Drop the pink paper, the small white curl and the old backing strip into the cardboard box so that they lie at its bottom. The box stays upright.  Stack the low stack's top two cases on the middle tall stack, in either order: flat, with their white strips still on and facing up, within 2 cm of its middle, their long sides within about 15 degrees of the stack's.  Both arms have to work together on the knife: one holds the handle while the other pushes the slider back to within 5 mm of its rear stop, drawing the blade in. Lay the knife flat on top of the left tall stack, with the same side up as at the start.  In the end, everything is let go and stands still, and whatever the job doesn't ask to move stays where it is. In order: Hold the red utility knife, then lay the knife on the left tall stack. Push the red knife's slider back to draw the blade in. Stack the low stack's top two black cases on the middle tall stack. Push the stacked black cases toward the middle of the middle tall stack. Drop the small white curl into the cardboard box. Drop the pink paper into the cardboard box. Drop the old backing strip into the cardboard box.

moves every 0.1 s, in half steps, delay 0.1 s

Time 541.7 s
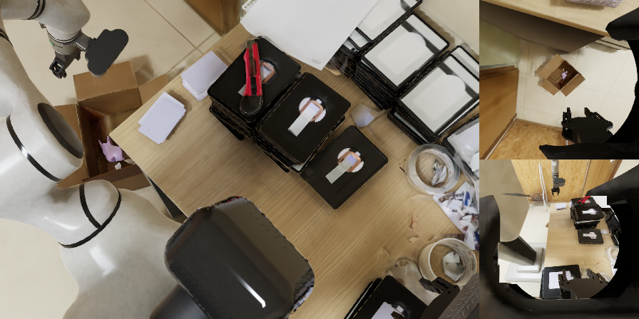C572 R564703260467589532569500572061e580638182 L405754386473595516449500414042e412632344

hold
hold
L498470500500500500510
L500440500500500500510
L493422507502500502516
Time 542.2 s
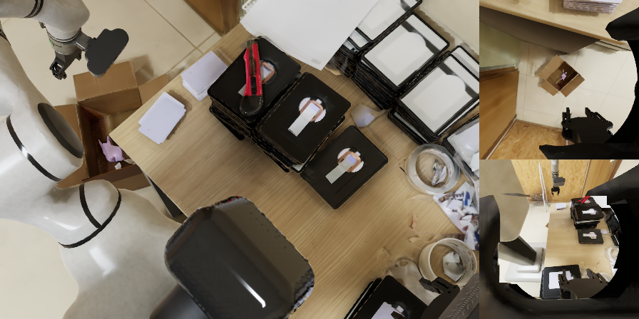C572 R564703260467589532569500572061e580638182 L406751385474595515448500414048e412630344

L491420507502500502511
L491452505502498502506
L491480505
hold
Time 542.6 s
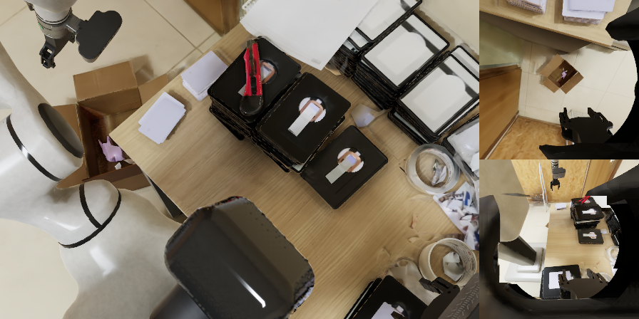C572 R564703260467589532569500572061e580638182 L405740386473595516449500414061e410620343

hold
hold
hold
hold
